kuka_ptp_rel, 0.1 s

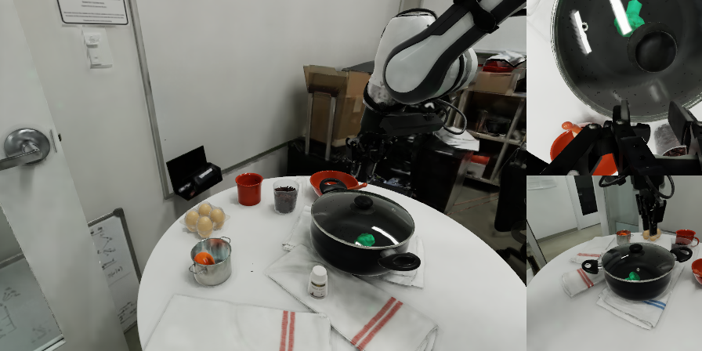R joints -14 36 -1 -105 3 148 14, 655 -174 210, 11 0 -99, 54 84 6, 38. Camera 459 503 542, 52 -72 -46, -81 -59 0

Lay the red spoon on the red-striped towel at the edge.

PTP_REL {A1 -2.34, A2 2.00, A3 0.56, A4 3.25, A5 0.19, A6 -1.13, A7 -3.44}
GRIP(37.8)
